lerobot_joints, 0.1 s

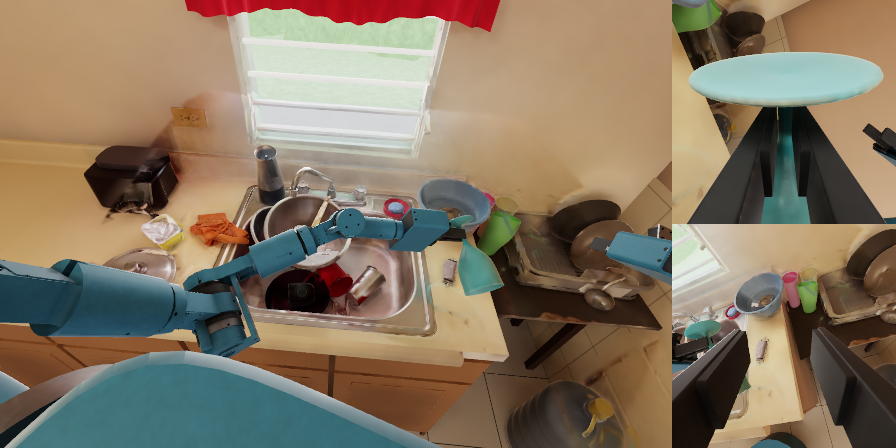R joints 140 -87 71 106 20 -97 -149, 607 -311 332, 74 32 -59, 16 -94 -31, 39. L joints -121 -101 130 -67 -60 28 -23, 666 -68 208, 46 -87 -19, -19 -31 93, 9. Torso joints 419. Base. Head 22 45. Camera 57 24 765, 67 25 -70, 38 -93 3
{"right_j1.pos": 140.2, "right_j2.pos": -87.5, "right_j3.pos": 71.4, "right_j4.pos": 106.2, "right_j5.pos": 19.7, "right_j6.pos": -97.5, "right_j7.pos": -149.3, "right_grip.pos": 55, "left_j1.pos": -121.1, "left_j2.pos": -100.8, "left_j3.pos": 130.1, "left_j4.pos": -67.1, "left_j5.pos": -60.2, "left_j6.pos": 27.6, "left_j7.pos": -23.0, "left_grip.pos": 13, "t1.pos": 419.2, "forward.pos": 0.0, "left.pos": 0.0, "turn_left.pos": 0.0, "pan.pos": 22.0, "tilt.pos": 45.0}

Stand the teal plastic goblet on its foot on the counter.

{"right_j1.pos": 125.9, "right_j2.pos": -88.1, "right_j3.pos": 71.2, "right_j4.pos": 109.5, "right_j5.pos": 16.9, "right_j6.pos": -76.7, "right_j7.pos": -153.2, "right_grip.pos": 54, "left_j1.pos": -122.5, "left_j2.pos": -102.0, "left_j3.pos": 126.5, "left_j4.pos": -64.0, "left_j5.pos": -64.0, "left_j6.pos": 29.3, "left_j7.pos": -31.1, "left_grip.pos": 0, "t1.pos": 419.2, "forward.pos": 0.0, "left.pos": 0.0, "turn_left.pos": 0.0, "pan.pos": 21.9, "tilt.pos": 44.9}
